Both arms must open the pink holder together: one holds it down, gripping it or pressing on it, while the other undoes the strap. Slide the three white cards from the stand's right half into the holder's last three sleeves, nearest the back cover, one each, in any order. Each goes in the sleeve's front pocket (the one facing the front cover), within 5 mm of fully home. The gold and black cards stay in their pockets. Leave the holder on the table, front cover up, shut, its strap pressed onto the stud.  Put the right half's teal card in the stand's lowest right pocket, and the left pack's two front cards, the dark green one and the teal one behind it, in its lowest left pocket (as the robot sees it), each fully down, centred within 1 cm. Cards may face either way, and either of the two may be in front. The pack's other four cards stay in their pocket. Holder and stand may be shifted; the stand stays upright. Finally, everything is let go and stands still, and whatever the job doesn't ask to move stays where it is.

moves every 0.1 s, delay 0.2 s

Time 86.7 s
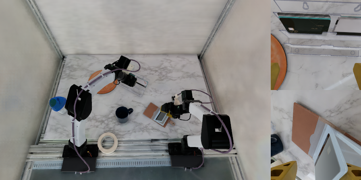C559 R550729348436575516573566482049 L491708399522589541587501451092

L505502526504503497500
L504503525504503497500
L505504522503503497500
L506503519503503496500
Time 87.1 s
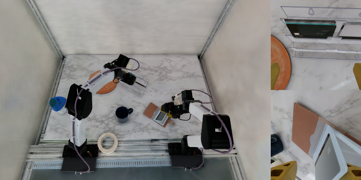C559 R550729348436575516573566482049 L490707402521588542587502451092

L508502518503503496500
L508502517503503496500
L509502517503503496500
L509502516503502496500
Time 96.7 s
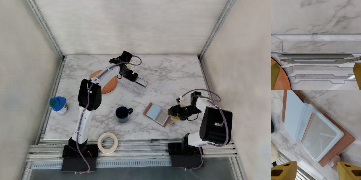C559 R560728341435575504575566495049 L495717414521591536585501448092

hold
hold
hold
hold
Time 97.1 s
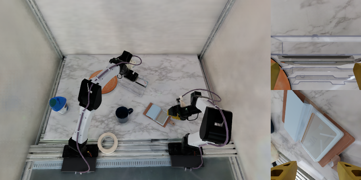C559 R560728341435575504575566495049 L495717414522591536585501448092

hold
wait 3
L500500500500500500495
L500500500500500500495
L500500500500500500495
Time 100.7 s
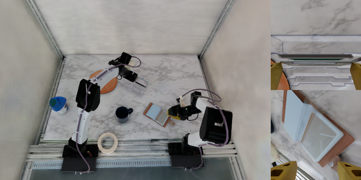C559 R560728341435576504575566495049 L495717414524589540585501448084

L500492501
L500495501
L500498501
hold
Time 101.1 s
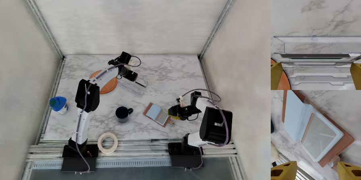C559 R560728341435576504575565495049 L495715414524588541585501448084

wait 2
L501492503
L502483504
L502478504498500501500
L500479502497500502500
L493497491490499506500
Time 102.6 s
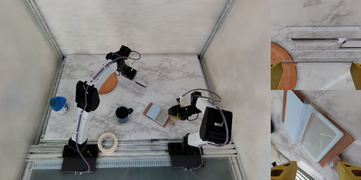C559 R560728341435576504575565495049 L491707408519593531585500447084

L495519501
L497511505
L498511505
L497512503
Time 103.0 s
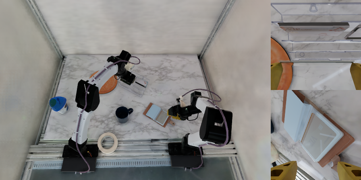C559 R560728341435576504575565495049 L490714406517595527585500448084

L497511502
L497506503
L498501504
L498498505
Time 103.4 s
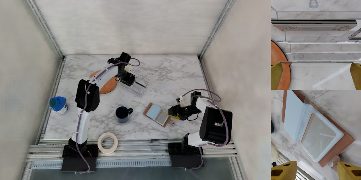C559 R560728341435576504575565495049 L490718405517595526585499448084

L497499504
L497499503
L497499502
L498500501
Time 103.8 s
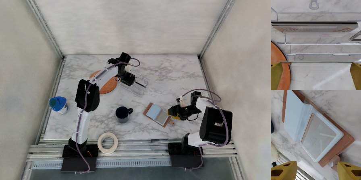C559 R560728341435576504575565495049 L490718406517595527585500448084

hold
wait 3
L499502499504500499500
L499504499507500496500
L499504500510500495500
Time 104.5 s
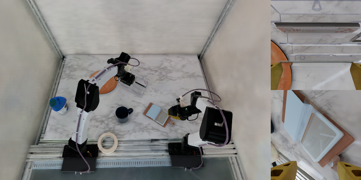C559 R560728341435576504575565495049 L489718406518594528585500448084

L502499507513500493500
L505498511511500494500
L505498512509500495500
L505503511506500497500
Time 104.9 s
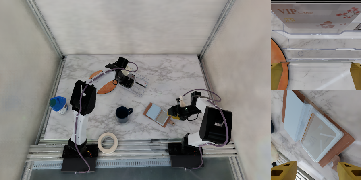C559 R560728341435576504575565495049 L488721403521592534586500448084

L502508506504500498500
L500512503
L499514500
L500510502
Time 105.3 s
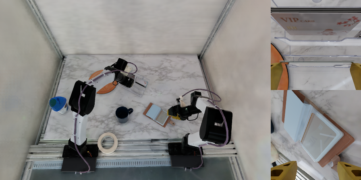C559 R560728341435576504575565495049 L488723404523590538586500448084

L501507503
L501507503
L501508502
L500509502
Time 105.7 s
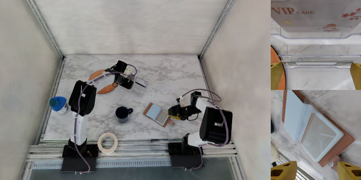C559 R560728341435576504575565495049 L488725404523590538586500448084

L500509502
L500508502
L501506502
L501504503
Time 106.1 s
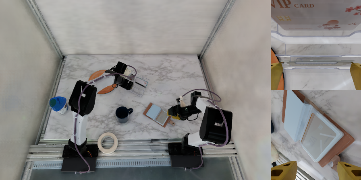C559 R560728341435576504575565495049 L487728403523589538586500449084

L501504503
L501504502
L501504502
L500505501
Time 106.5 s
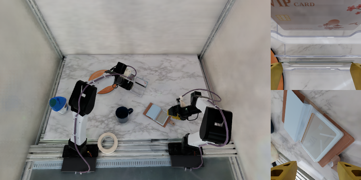C559 R560728341435576504575565495049 L488727404523589539586500449084

L500505501
L500505500
L500505500
L500505499
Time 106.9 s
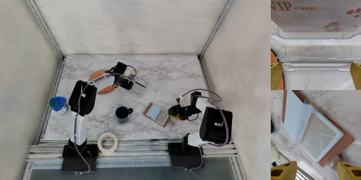C559 R560728341435576504575565495049 L488727404523589540586501448084

L500505499
L500505499
L500505499
L500505499
L500505499
L500505499
L500504499
L500504499
L500502500
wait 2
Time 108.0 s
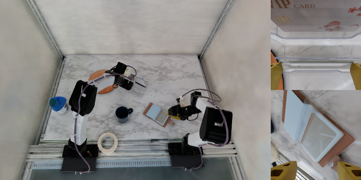C559 R560728341435576504575565495049 L488728404523589540586501448084

L500501500499500500509
L500501500499500500509
L500500500500500500506
L500497501
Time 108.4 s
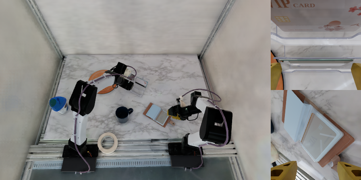C559 R560728341435576504575565495049 L488728404523589539586501448090

L500496501
L500496501
L503486503
L506476505
L517463502502500499500
L528454497
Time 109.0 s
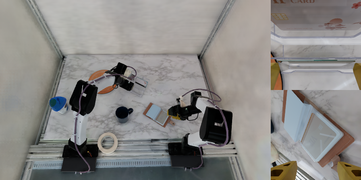C559 R560728341435576504575565495049 L488728405523589539586501448092

L534460490501500498500
L536467484501499499500
L530478482
L516485487499497501500
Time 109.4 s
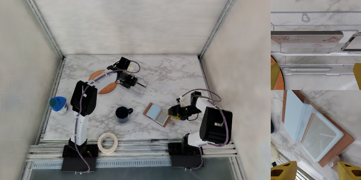C559 R560728341435576504575565495049 L498716406527587542584500446092

L512487493500496500500
L511491494500496500500
L512492494500496500500
L515492493
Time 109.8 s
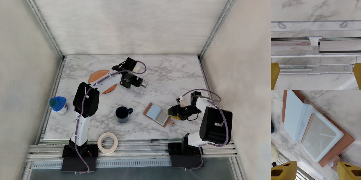C559 R560728341435576504575565495049 L503713403527587542585500447092

L514494494
L511497495500498501500
L510499496
L510500495
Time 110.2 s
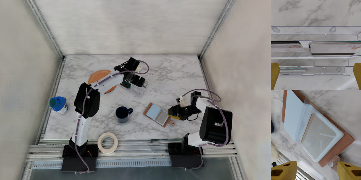C559 R560728341435576504575565495049 L507711402528586543585499447092

L510499496
L507498496
L504498497
L502499498
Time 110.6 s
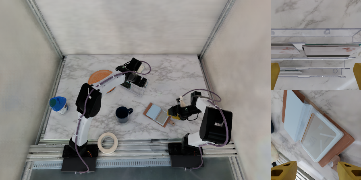C559 R560728341435576504575565495049 L509711401528586543585499447092

L502499498
L502499498
L502499498
L502499497
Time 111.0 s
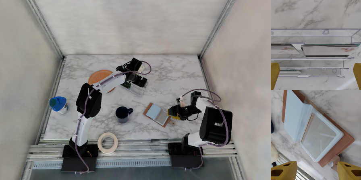C559 R560728341435576504575565495049 L509711401527586543585499448092

L501500498
hold
hold
hold
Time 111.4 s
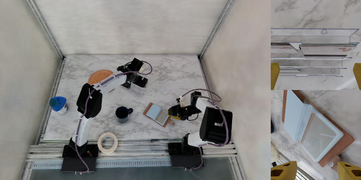C559 R560728341435576504575565495049 L510711401526586543586500449092

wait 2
L504504499497500502500
L508508497495501504500
L508509496494501504500
L506512492493501505500
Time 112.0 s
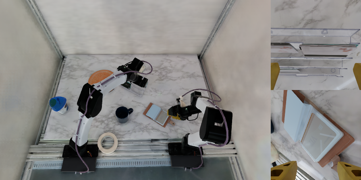C559 R560728341435576504575565495049 L511711402525587543586500449092

L504511491492501505500
L504509493493500504500
L502508493494500504500
L501509493494500503500
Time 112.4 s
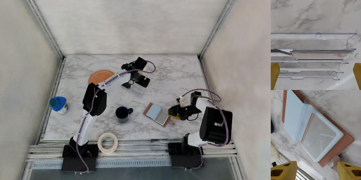C559 R560728341435576504575565495049 L514713402522590538586501448092

L502508496495501503500
L502508497496501502500
L501507497497501501500
L500505495
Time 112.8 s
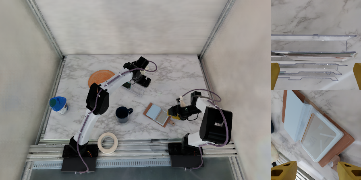C559 R560728341435576504575565495049 L515715402520591535586501448092

L500504496
L501503496
L501503496
L501503496
L501503497
L501503497
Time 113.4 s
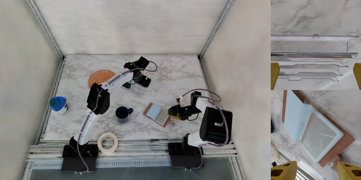C559 R560728341435576504575565495049 L515715402520592534586501448092

L501502497
L501501498
L501501498
L501501498
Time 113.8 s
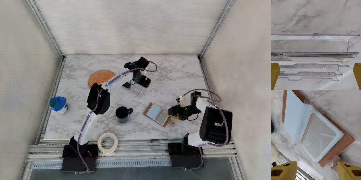C559 R560728341435576504575565495049 L515716401519592534586501448092

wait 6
L500502499
L501503500
L501503501
L502503502
L502504503
L502502503
L502498503
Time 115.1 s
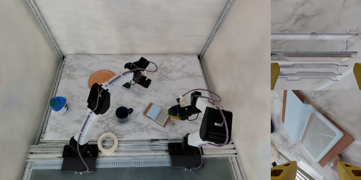C559 R560728341435576504575565495049 L515717401519593533585501448092

L503494503
L503494504
L502495503
L501498501
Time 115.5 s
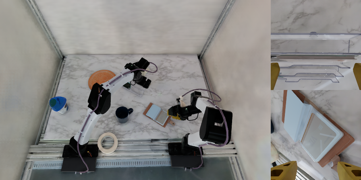C559 R560728341435576504575565495049 L515717401519593533585501448092

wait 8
L499500500
L499500499
hold
hold
hold
hold
hold
L499500499
hold
hold
hold
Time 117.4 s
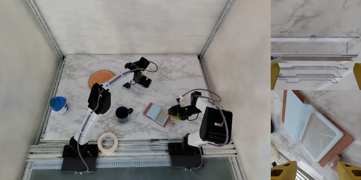C559 R560728341435576504575565495049 L516717401519592533585501448092

L500497500
L501496500
L501496501
L501495501
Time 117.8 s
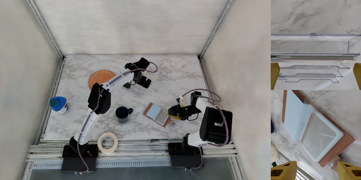C559 R560728341435576504575565495049 L515718401519593532585501448092

L501495501
L501495501
L501495501
L501495501
L501495501
L501496501
L501496501
L501496501
L501496501
L500496501
L500496501
L500496501
L500496501
L500496501
L500496501
L500497501
L500498501
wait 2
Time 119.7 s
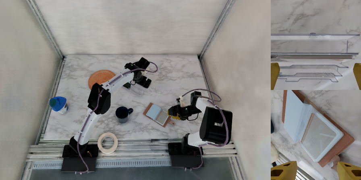C559 R560728341435576504575565495049 L515717401519593533585501448092

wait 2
L499501499
L498500498
L498500498
hold
L501501501
